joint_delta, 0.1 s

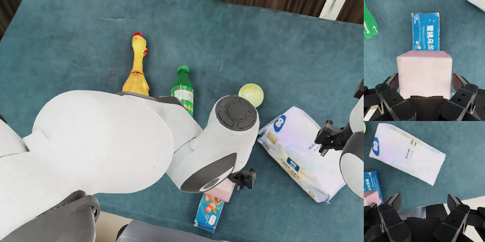R joints 50 -41 -49 -153 -35 118 -2, 369 -257 245, 0 -1 -100, -28 -96 1, 75. L joints -6 5 -32 -150 5 153 -76, 339 -25 96, 0 0 -100, -21 -98 0, 85. Camera 14 6 1037, 43 8 -90, 17 -98 0

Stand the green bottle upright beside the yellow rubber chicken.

R499497500498501503499500 L501493498500493496505499
